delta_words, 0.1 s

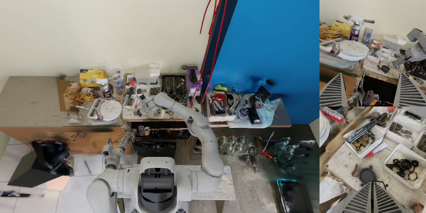R -127 1275 742, -25 90 36, 82 0 57, 1. L -270 1169 479, 0 39 92, 94 -30 13, 119. Camera 1354, 0 85 52, 100 0 0

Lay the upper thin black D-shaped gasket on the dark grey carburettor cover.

R left 3 up 1 tipaway 0 close 1
